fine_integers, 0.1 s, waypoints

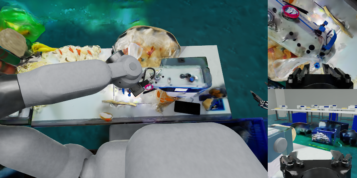R 303 -580 231, 86 44 -26, 46 -89 1, 88. L 395 77 262, 38 10 -92, -57 81 -14, 33. Camera 106 29 945, 28 -1 -96, -4 -100 0
30257,-58013,23051,-22296,-5501,-17151,8780,39467,7715,26172,-8551,25971,-284,3259

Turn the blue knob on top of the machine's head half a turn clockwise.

30257,-58013,23051,-22296,-5501,-17151,8780,39296,8003,26179,-8447,26017,-187,522
